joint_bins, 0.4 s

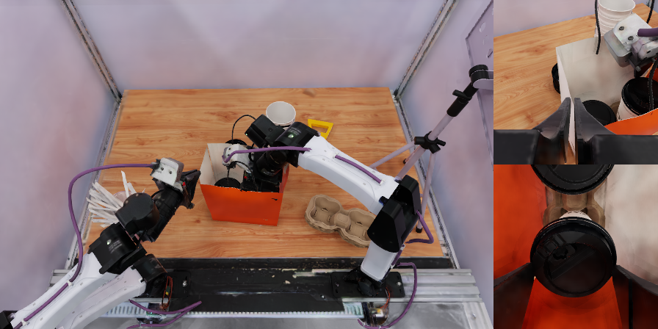R joints 48 101 97 -66 -14 -33, 235 -10 176, 5 40 -91, 99 -10 1, 77. L joints -47 26 35 -12 -21 -3, 212 163 283, 90 -44 -5, -44 -90 3, 3. Camera -166 22 945, 52 2 -85, 0 -100 -2

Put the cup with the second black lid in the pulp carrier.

128 127 124 133 129 128 224 128 128 128 128 128 128 9
